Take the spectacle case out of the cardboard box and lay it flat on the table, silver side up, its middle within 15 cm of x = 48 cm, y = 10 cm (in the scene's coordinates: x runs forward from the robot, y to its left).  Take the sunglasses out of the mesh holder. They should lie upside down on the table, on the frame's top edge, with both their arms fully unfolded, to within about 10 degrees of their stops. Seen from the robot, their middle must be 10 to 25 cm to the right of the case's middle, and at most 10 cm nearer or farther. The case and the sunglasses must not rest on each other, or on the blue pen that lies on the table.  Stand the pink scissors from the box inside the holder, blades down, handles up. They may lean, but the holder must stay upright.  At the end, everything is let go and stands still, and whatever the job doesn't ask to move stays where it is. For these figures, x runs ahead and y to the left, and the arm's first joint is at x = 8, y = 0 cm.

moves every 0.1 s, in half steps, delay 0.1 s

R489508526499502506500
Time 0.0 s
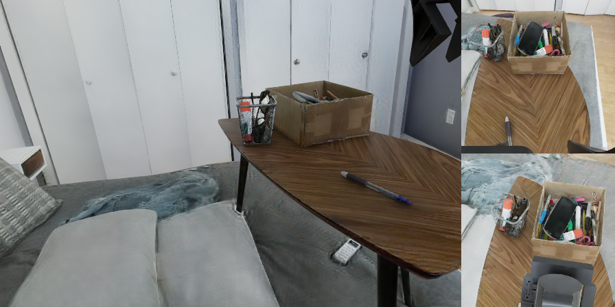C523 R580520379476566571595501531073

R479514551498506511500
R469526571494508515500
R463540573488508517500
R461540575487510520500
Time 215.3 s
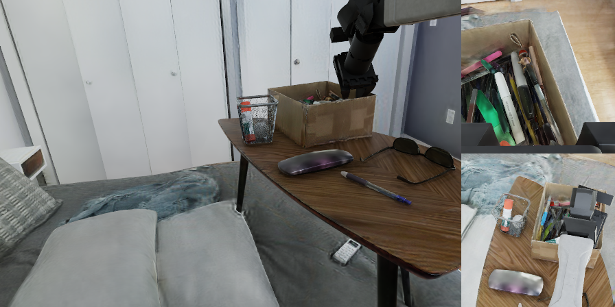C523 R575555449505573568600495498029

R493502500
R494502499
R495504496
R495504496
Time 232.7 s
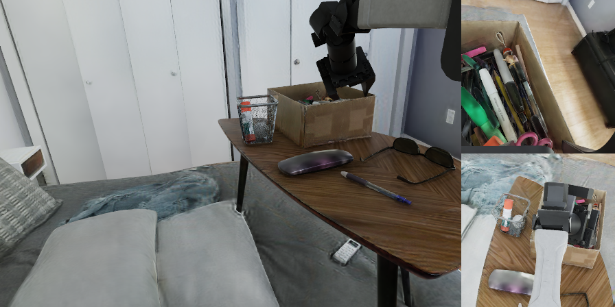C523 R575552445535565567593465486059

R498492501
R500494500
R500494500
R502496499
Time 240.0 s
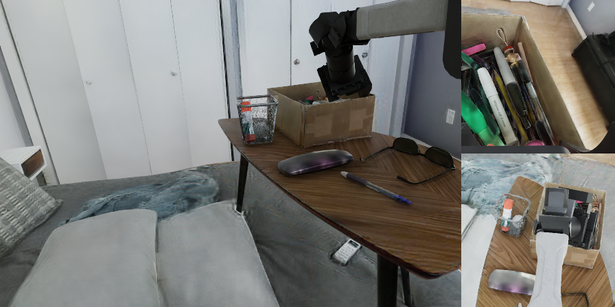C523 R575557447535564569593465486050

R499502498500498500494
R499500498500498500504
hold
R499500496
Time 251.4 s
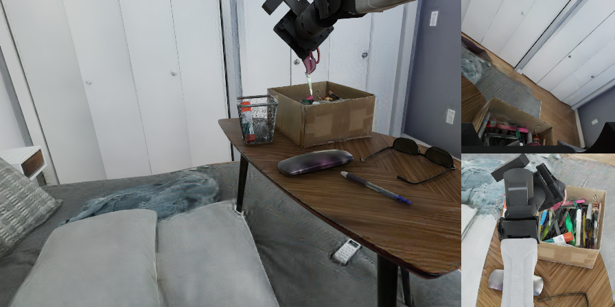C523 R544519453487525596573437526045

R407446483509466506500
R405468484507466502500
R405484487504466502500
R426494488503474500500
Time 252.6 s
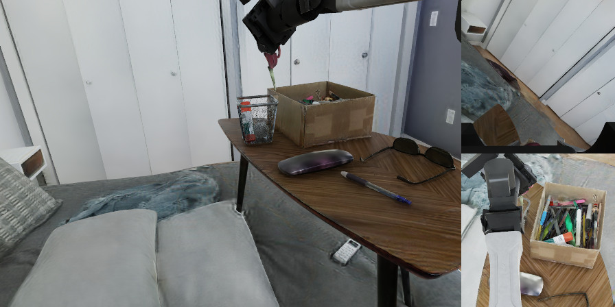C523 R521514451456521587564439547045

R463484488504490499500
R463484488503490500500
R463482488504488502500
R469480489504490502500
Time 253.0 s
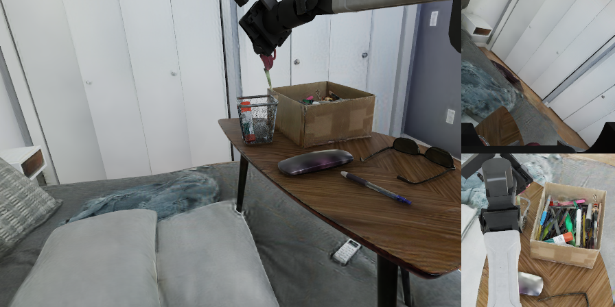C523 R518515451453521586562439549045

R474482489504492502500
R477480490506494501500
R477482490506496501500
R480482490506496501500
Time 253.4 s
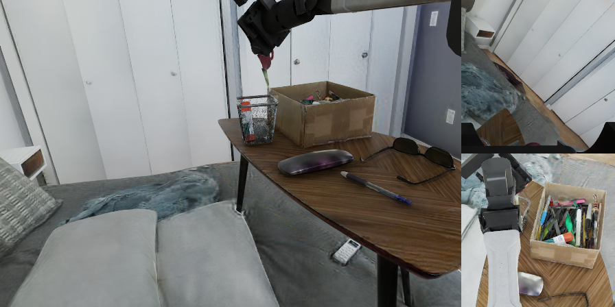C523 R517515451451521585562440551045

R480482490
R483482490
R489482496
R497486500
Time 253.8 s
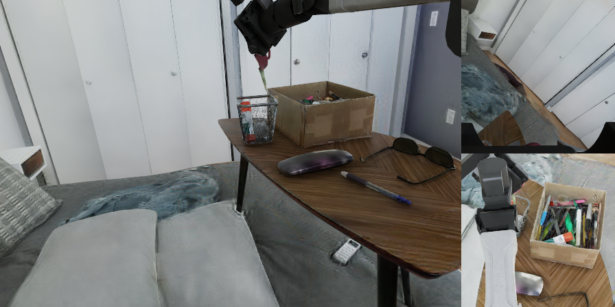C523 R514514449450520584561439551045

R501492502
hold
R504504502
R504504502
R503504500
R503504500
R503504500
R503504500
R503504500
R503504500
R500504500
R500504500
R500504500
R500504500
R500504500
R500504500
R500522500496500501500
R498538501494498502500
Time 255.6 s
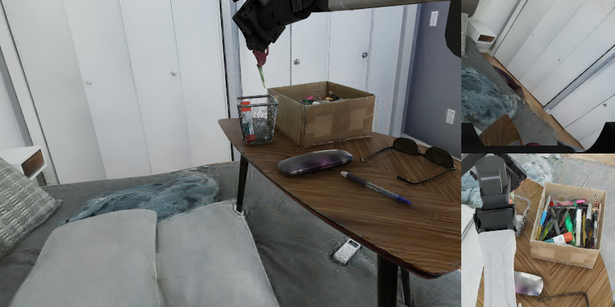C523 R514512449449518584561438550045

R496556501492496503500
R494558499491494504500
R494552495489494506500
R495544496490494507500
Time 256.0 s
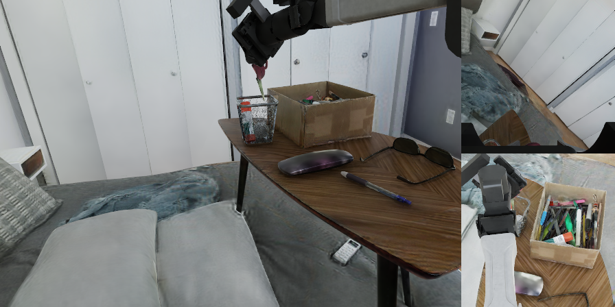C523 R512521449448521583560440553045

R499542498492496509500
R501540502492496509500
R507540502490498507500
R508538504493498508500
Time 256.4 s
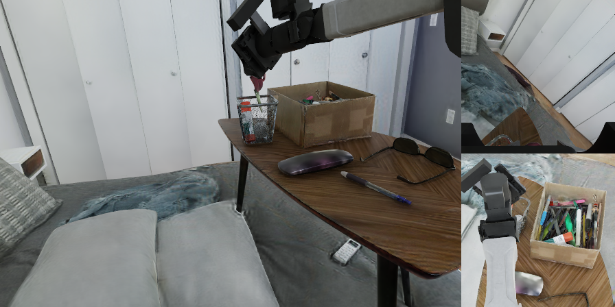C523 R511528449446522581560443556045

R509542506492500506500
R511546504491500504500
R509542506492500506500
R509544506494500505500
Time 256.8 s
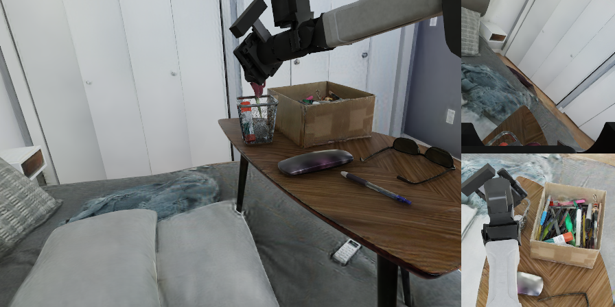C523 R511532449445522580561445557045

R509544506492500503500
R509540506492500503500
R508536504492500503500
R508534504492500503500
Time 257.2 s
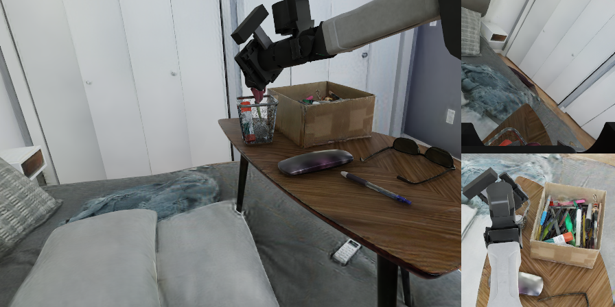C523 R512535449444522580561446558045

R508534504492500503500
R509536506492500503500
R509534506494500502500
R509528506494500502500
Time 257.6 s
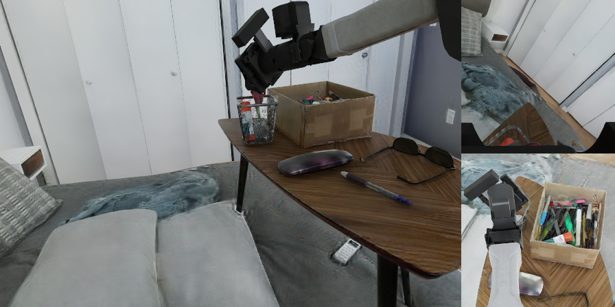C523 R512537449444523580562447558045

R510524503
R510520503
R510518503
R508516504
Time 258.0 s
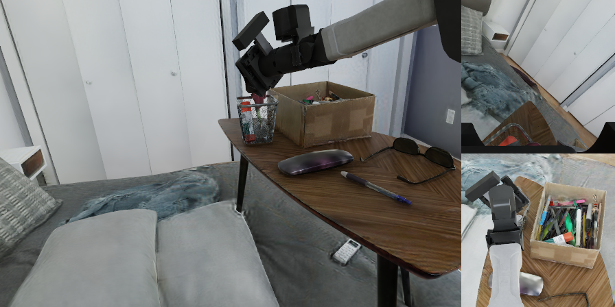C523 R512539450444523579561447559045

R508512504
R504510502
R500508500
R499506498
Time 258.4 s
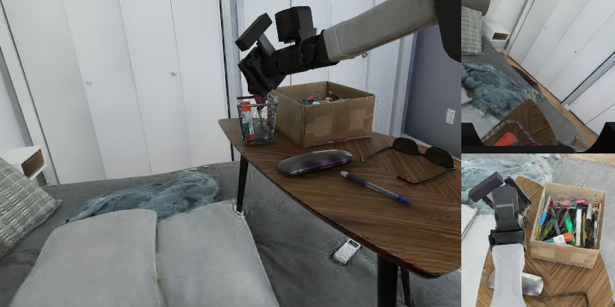C523 R513540450444524579562449559045

R499504498
hold
hold
hold
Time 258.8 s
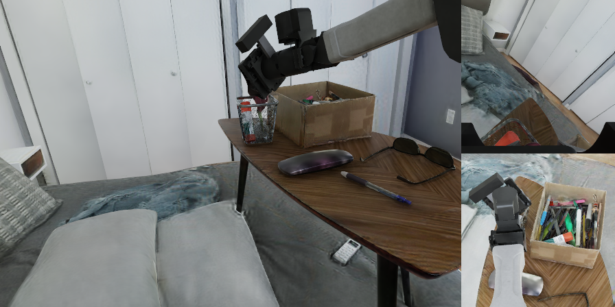C523 R513541450444524579562449560045

R497502500
R497504500
R497510500
R499512498
R499514498
R498514497
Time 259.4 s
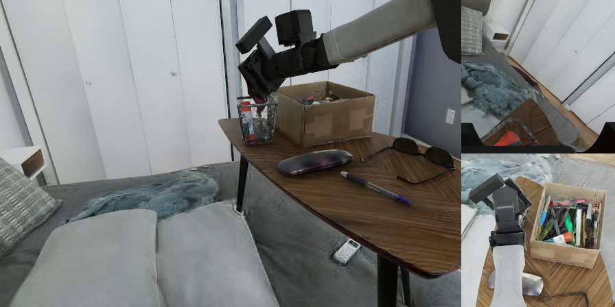C523 R513542450444524579562449559045

R496512498
R498512497
R498510497
R498506497
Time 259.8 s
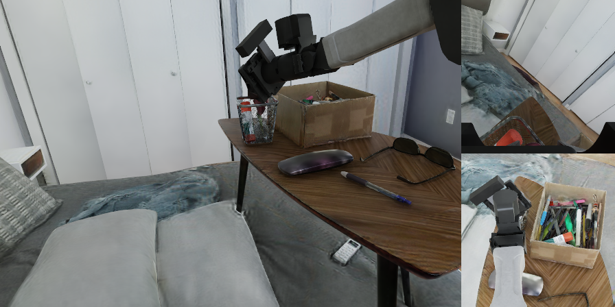C523 R513543450444524579562449559045

R496504498
R498504497
R496504498
R496504498
R496504498
R499504498
R499504498
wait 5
R502502503500500500514
R504500505500500500510
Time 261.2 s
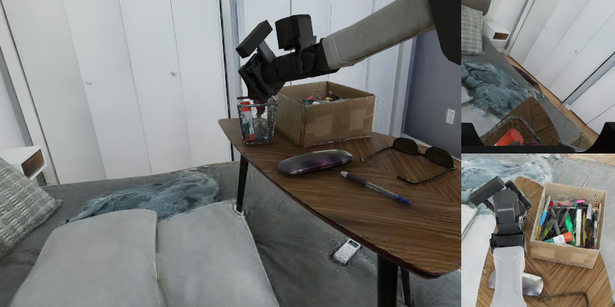C523 R513543450444523579562449559046

R502500503500500500507
R502506499
R502506499
R502506499
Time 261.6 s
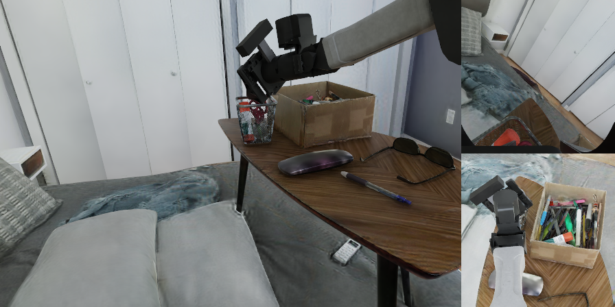C523 R513542450444523580563449559055

R502506499
R502506499
R502506499
R502506499
R502506499
R502506499
R502506499
R502506499
R502506499
R502504499
R502504499
R500504500
R500494500
R500484500
R500474500
R500464500
R501452502
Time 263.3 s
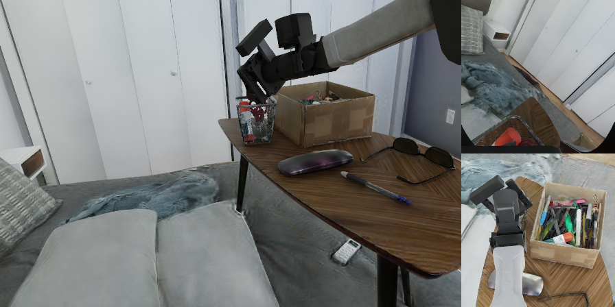C523 R513543450444525579562450560055

R501440504
R499428506507502502500
R499416508508502504500
R497416510512500506500
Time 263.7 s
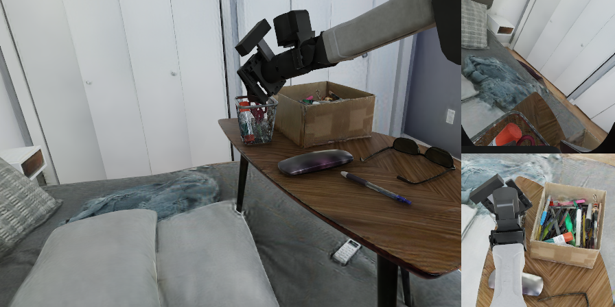C523 R513544449444531577560451563055

R495414514517500510500
R495418514517502510500
R495418514517502510500
R495418514517502510500
R495418514517502510500
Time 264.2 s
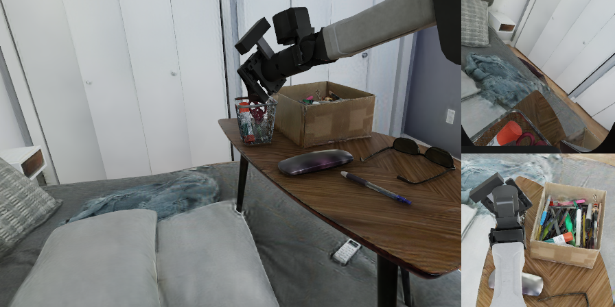C523 R514543449445532577560451563055

R496426511516500508500
R498444507512500506500
R501464502507500502500
R503472500
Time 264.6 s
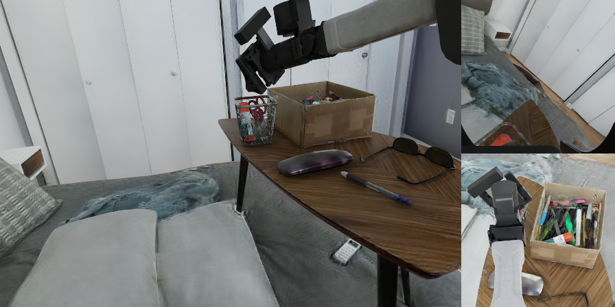C523 R513537450444526578562450561055

R503472500
R503474500
R503476500
R502480499
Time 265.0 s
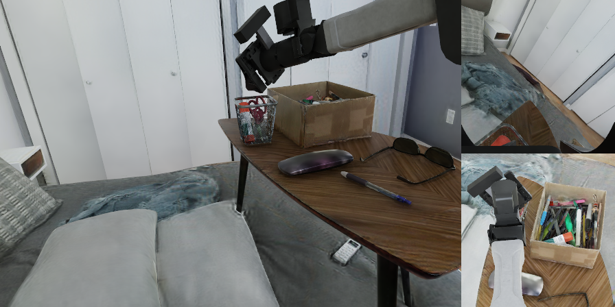C523 R512537450443526578561450561055

R502482499
R502484499
R503490500
hold
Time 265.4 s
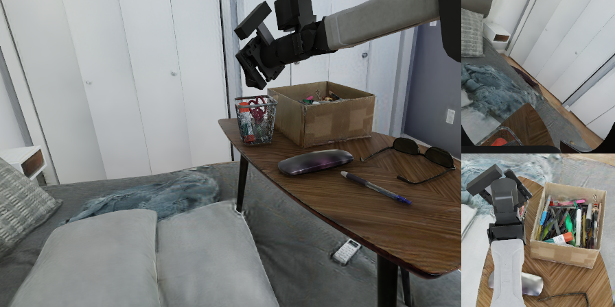C523 R513534450443524579562449560055

R500504500
R500506500
R500506500
R502506499
R500506500
R500506500
R500506500
R518502494491504502494
R535500486485506504494
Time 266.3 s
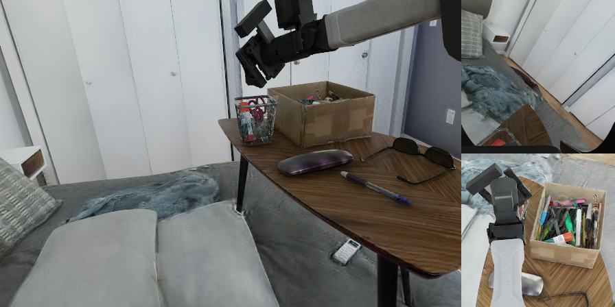C523 R513534450443524579562449560053

R557490477475510507489
R575488470466514511494
R583496470462518513488
R580512470461518515500
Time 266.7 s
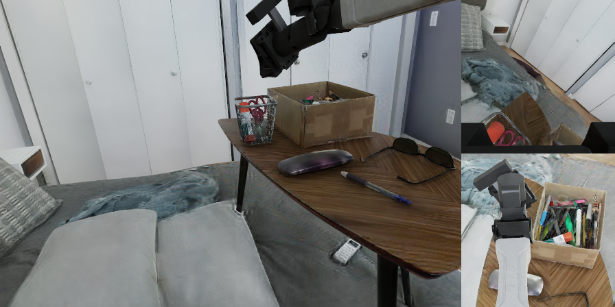C523 R522529447448533579566457562036

R577536469457518513488
R573554470454518512500
R572560473454518512489
R571556474455518514500
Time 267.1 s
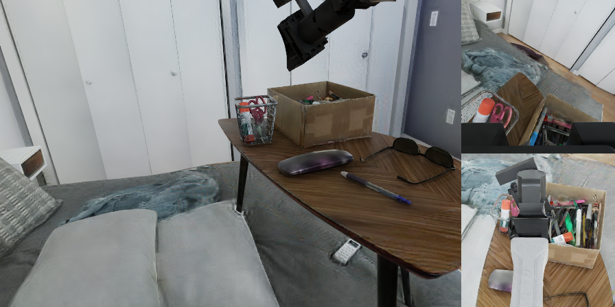C523 R537530444456547577574471560021

R569546475456518515489
R565532476459518516500
R534510489476512515500
R525510496484510515500
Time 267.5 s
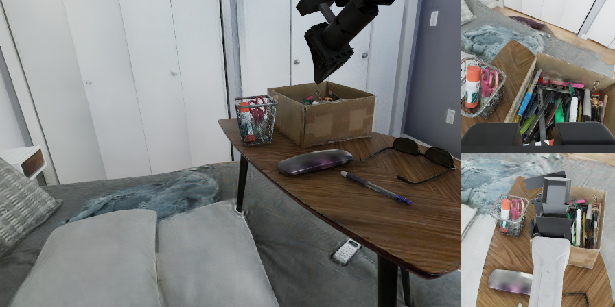C523 R552537439463563568582487556009

R520526490481508512500
R516530488480506510500
R518528494483506508500
R514530499486506508500
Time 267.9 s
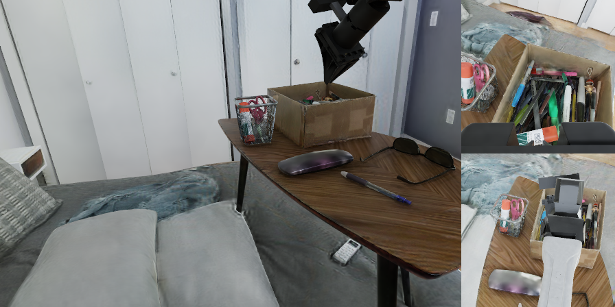C523 R557538438465567565585493553010

R512538499486506505500
R506540498486504505500
R505544496486504505500
R503546498486502505500
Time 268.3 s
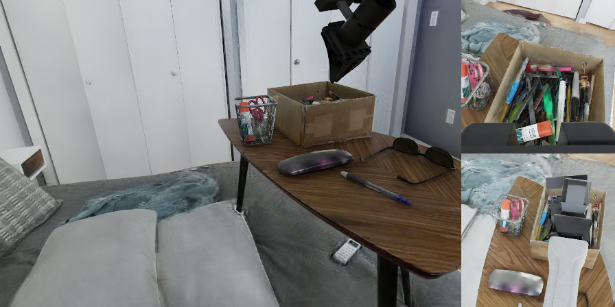C523 R560537438466568565586495550010

R506550495485504504500
R506552495485504504500
R508556494482504503500
R505556494482502503500
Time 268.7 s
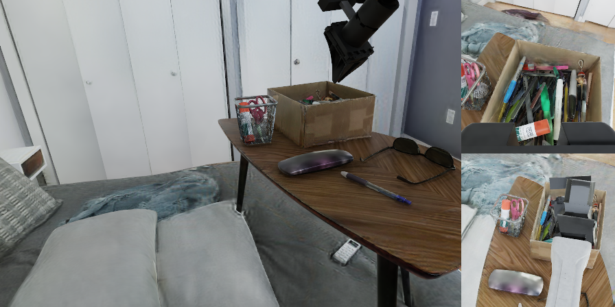C523 R562538438466568565587497549010

R502554496485502504500
R497550500488500504500
R493550498488500504500
R492550499488500504500
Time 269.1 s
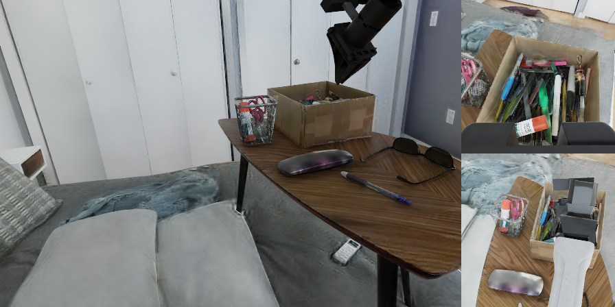C523 R563538438467570564588498548010

R493550498488500501500
R494550499488500501500
R497542500490500500500
R497526500
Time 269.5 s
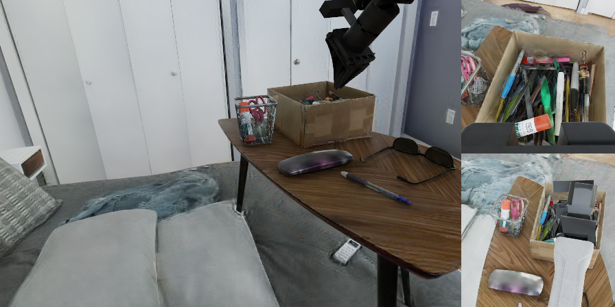C523 R562543438466571561588500548010

R499506498
R502494499
R502494499
R502494499
R502494499
R502494499
R500494500
R500494500
R501494502
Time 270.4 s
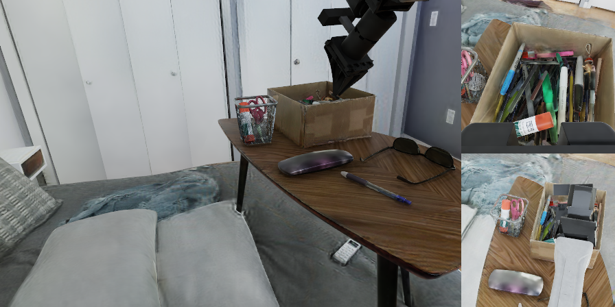C523 R562545437466573559588501548010

R501494502
R501494502
R501494502
R500494500
R500494500
R500494500
R500494500
R500494500
R495500506508494497500
R490506513511486494500
R486516511514480492500
R482528506512476489500
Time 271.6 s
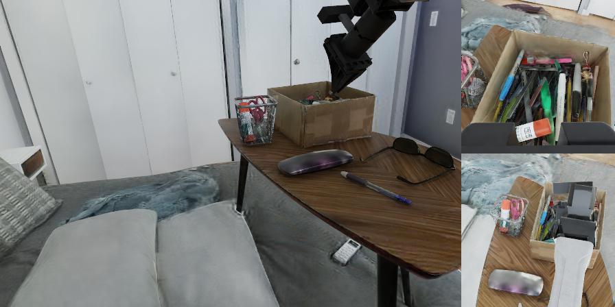C523 R562544440465570563587498550010

R480534500510474487500
R475528504512472489500
R478530501509474488500
R480532500507478490500
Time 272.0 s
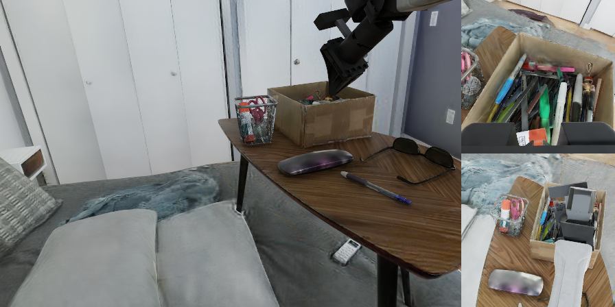C523 R561546443462566565581490557010

R482534496501484492500
R487542492498488494500
R487546492495490496500
R487548492495492496500
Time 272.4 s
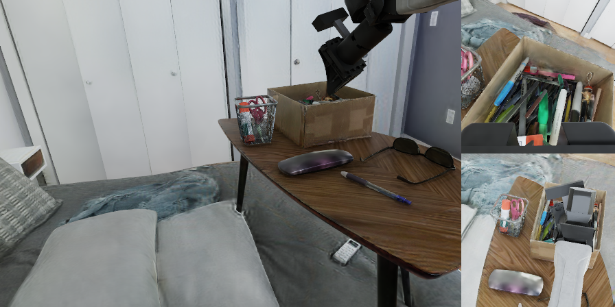C523 R560546445460564566578485561010

R488550494492494496500
R491558494492494496500
R491558494492494496500
R490558493490494497500
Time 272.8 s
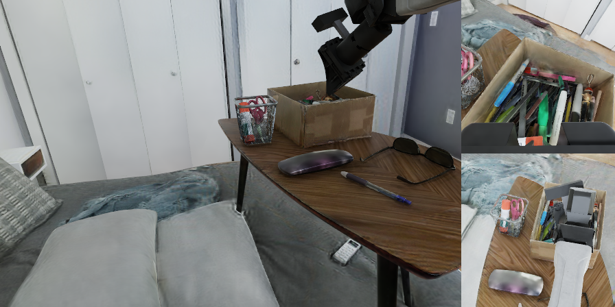C523 R560546445460563566577484562010

R488562491489494496500
R488562491489494496500
R488560491489494496500
R487558490490494497500
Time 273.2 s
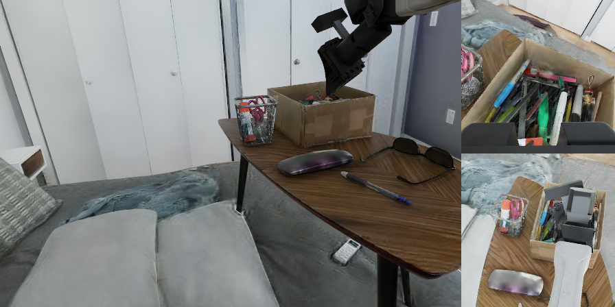C523 R560547445459563566577484562010

R491548492490496497500
R495532494493498498500
R496512495
R495500496
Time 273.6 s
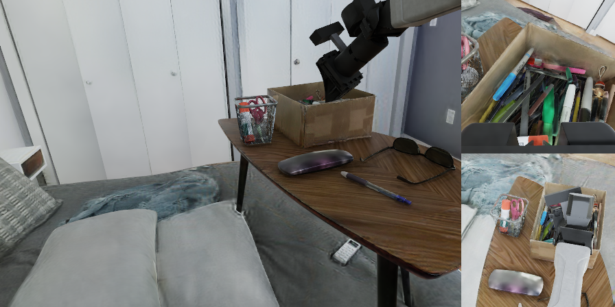C523 R560554445459566563576486564010

R495496496
R496498495
R498498497
R499496498
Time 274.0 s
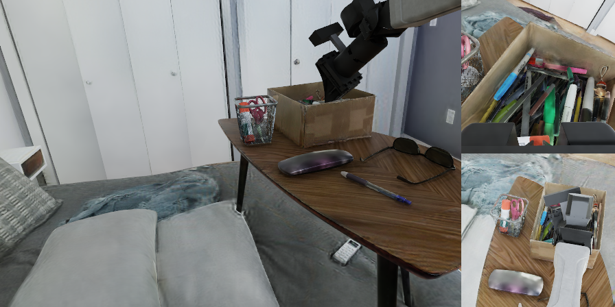C523 R559554445459566563576486564010

hold
R500496500
R500496500
R500496500
R500496500
R500496500
R500496500
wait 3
R500496500
hold
R501498502
R503502500
R503502500
R503506500
R503508500
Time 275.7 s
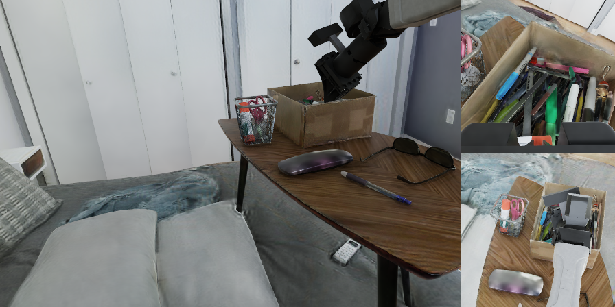C523 R559554444459567562575486564010

R503508500
R504510499
R503512498
R503514498
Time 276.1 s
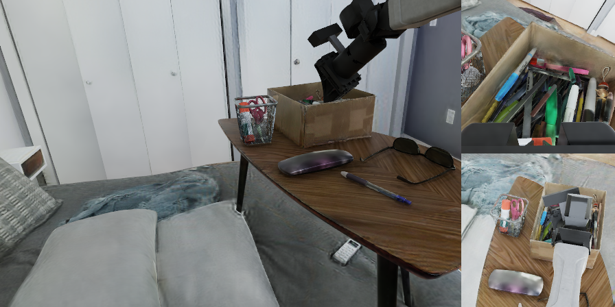C523 R559555445459566563575486564010

R505516496
R505516496
R500500500500500500500
hold
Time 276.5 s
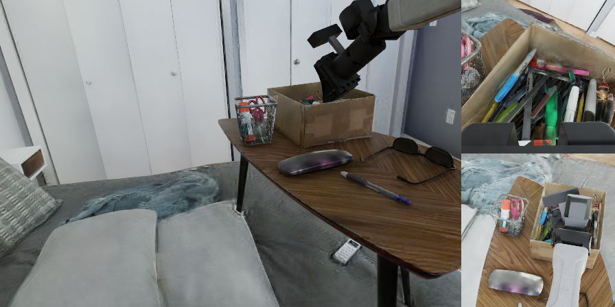C523 R558555445459565563575485564010

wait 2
R502500503
R505500504
R506500505
R509500508
R510500510
R511500512
R511500514
R509502516
